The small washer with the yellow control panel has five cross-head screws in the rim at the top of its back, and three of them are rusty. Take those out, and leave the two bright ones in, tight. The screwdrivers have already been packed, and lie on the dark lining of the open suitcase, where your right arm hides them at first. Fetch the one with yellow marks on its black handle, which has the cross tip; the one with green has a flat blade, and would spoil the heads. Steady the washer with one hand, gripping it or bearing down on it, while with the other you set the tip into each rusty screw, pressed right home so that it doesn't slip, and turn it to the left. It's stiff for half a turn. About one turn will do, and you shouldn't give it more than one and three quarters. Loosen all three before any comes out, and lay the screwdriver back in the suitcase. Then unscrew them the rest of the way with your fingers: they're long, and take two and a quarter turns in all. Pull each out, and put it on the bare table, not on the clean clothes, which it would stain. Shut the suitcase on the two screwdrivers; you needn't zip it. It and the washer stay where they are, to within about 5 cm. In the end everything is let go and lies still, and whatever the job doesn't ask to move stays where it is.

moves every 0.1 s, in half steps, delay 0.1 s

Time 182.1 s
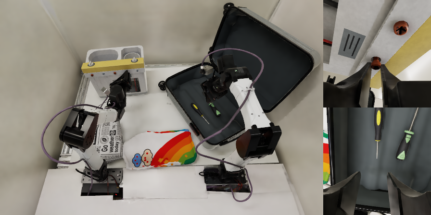C558 R553679376477591535581498559042 L451676424486501599453412495013

L500502478
L500502478
L500502478
L500502478
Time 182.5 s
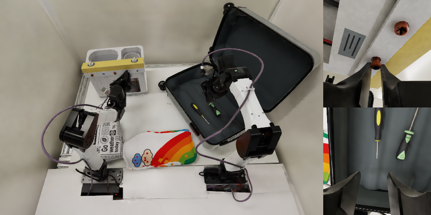C558 R553679376477591535581498559042 L451676423486501599452412494013

L499502480
L499502487
L499502491
L498502495
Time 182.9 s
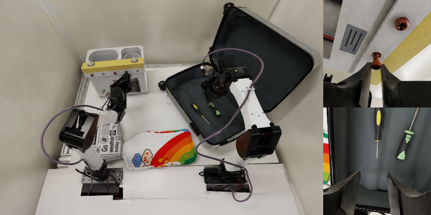C558 R553679376477591535581498559042 L451676421486500599451413493013

hold
hold
hold
hold
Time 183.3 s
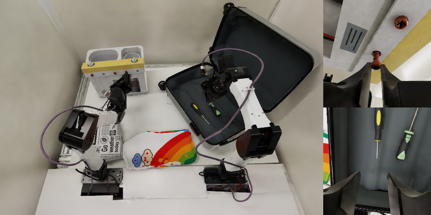C558 R553679376477591535581498559042 L451676421486500599451413493013

L501502477498500506490
L504502452498500510490
L504502435496500522490
L505500438496500531490
L508498462494500575490
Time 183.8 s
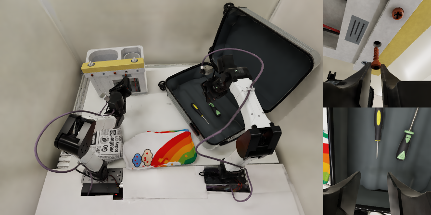C558 R553679376477591535581498559042 L451675412486500599455411494013

L506504485489500614490
L506512500484500649490
L505516504480500664490
L505508509481500673490
